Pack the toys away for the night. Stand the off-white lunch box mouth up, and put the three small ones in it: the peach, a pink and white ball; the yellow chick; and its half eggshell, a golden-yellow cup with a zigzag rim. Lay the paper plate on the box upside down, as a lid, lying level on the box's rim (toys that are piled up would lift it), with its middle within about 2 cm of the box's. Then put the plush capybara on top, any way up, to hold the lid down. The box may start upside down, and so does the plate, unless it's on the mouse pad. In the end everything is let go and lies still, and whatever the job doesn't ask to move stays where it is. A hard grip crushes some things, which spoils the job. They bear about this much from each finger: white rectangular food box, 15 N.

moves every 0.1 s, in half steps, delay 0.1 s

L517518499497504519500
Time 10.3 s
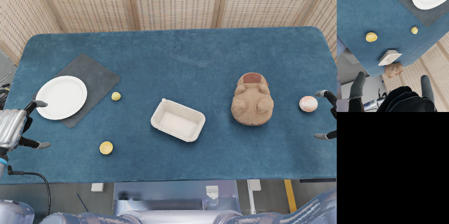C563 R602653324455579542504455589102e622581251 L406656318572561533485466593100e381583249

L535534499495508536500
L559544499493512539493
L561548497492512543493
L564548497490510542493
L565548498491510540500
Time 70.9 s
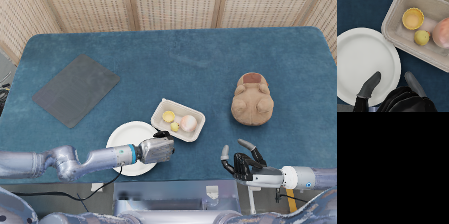C563 R540654303454512588411495454031e604608281 L487693318491596525600509503043e399610279

L493556505
L493552505
L493542505
L493536505
L493522505502500501482
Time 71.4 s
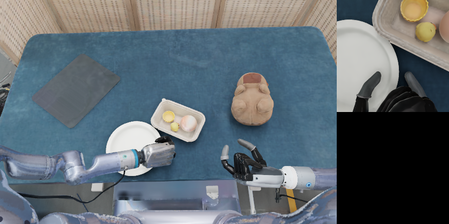C563 R540654303454512588411495454031e604608281 L487704318490596525600509503044e403614280

L493512505500500503482
L492508506500498503473
L492510506500498503483
L492508506502498501485
L489508506502498501492
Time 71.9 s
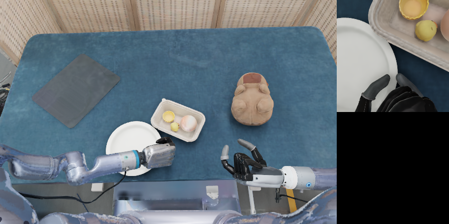C563 R540654303454512588411495454031e604608281 L488705318491596525600509503009e405615281

L489508504
L489508504
L489508504
L489508504
L490508502
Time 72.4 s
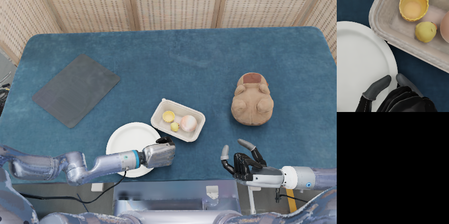C563 R540654303454512588411495454031e604608281 L488705318491596526600509503008e404615280

L479502490
L467494479
L467476474
L480458477
L492436488
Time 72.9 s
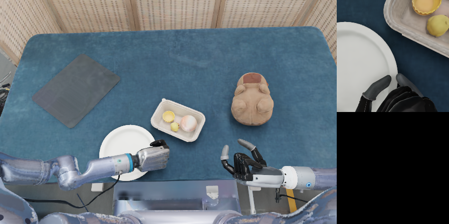C563 R540654303454512588411495454032e604608281 L482701314489596526599511504008e399611277

L492424493
L489410498
L482406500
L475400502
L472398502
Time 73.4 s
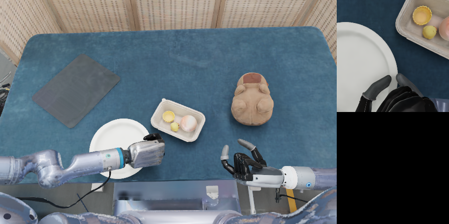C563 R540654303454512588411495454032e604608281 L478681313489596525599510504008e390598274

L477416502
L483436501
L494464500
L502484501
L504494498
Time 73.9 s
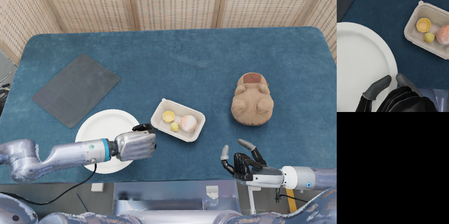C563 R540654303454512588411495454032e604608281 L474669314489596525599511504008e387584273

L504494498
L504494498
L506494500
L504494498
L503496500
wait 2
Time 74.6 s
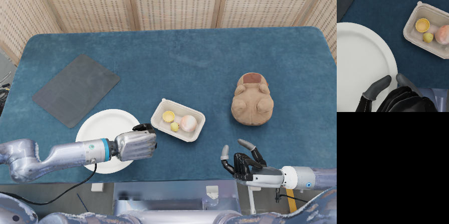C563 R540654303454512588411495454032e604608281 L475668314489596525599510504008e387583275

hold
R490502496504502498500 L512484513492496482497
R478504494510504498500 L524470527482490466497
R474506493513504498500 L520464547486488461497
R473506495513504498500 L520464547486488458497
R465508491514506496500 L524464545484486457497
R458510490517508496500 L526464544483486456497
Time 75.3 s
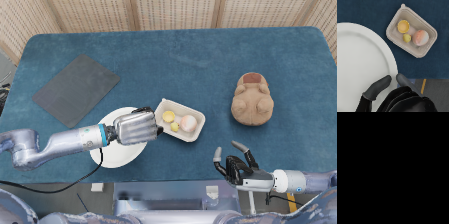C563 R534655301458503591409502458032e603609281 L482658321524597508596475516008e391584281

R455512490518508497500 L526464544481486454497
R454512492518508497500 L524464545481486454497
R453512490520510496500 L527464545481484454497
R453512490520510496500 L527464545482484457497
R453512490520508496500 L526466544480484456497
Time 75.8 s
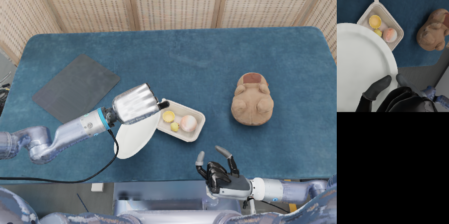C563 R522657298464487592407512466032e601615278 L490648330561579496575444534008e395594284

R453512490520508496500 L524466545481484454497
R455510490518508497500 L526466544480484453497
R460510491515508498500 L527466542479484455497
R461510493515508498500 L526466544480484456497
R461510493517508496500 L527466542479484455500
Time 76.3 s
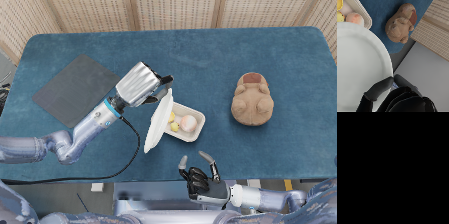C563 R511659296470472591405520475032e597622274 L498638340588547492543428554000e402608284

R470508495513506498500 L527466542479484455500
R479508497508504499500 L528466541479484455500
R500500500500500500500 L500500500500500500500
R500500500500500500500 L500500500500500500500
L499496507497498495500
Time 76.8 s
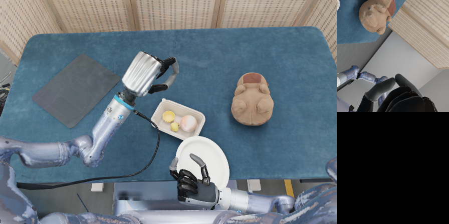C563 R508660295472467590405522479032e594626272 L501632345596526495523426564000e408616283

R496502499 L505496507497496492500
L497504503
L496506505
L495506506
L496506505
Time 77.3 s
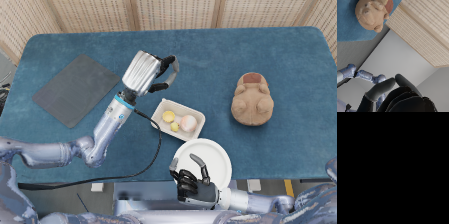C563 R507660295472466590405522479032e594626272 L503631345597522495520426565000e408617283

L496506505
L497504503
hold
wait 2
R522510493506498481500
R543520487512494462500
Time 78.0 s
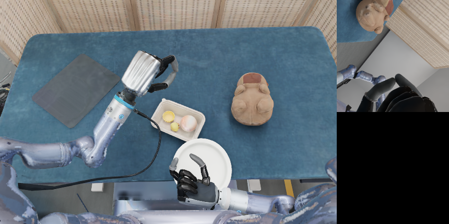C563 R508660294471465589406526479032e597622272 L502631345597522496519427565000e408617283

R560530483512492450500
R561530482512492447500
R563530483512492447500
R563532483512492447500
R564532482512494447500
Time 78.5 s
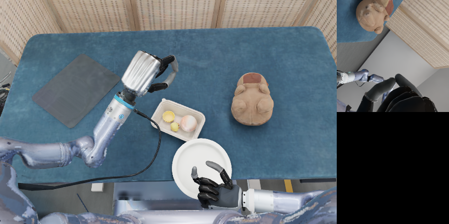C563 R522667290450472582429567479032e611603273 L502631345597522496519427565000e408617283

R565530483513494445500
R564530484511494445500
R564530484511494445500
R564530484512496447496
R567530484512496447500
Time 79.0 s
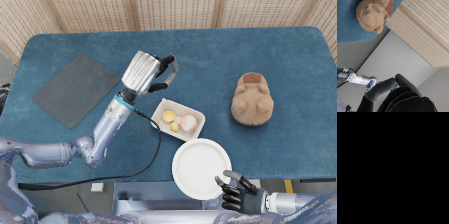C563 R537674285434488574469594487032e618587259 L502631345597522496519427565000e408617283

R567538481511498448500
R567544479511498448500
R552560477511498454500
R540570479511496460500
R517576480507498474500
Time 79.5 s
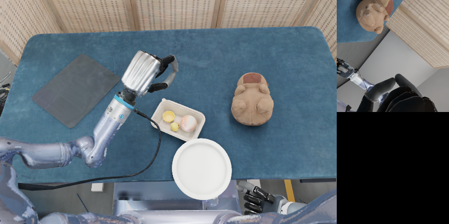C563 R550687280430509571511599498032e616591226 L502631345597522496519427565000e408617283

R505578483503498487500
R489580482
R485578484
R482562487
R485548492
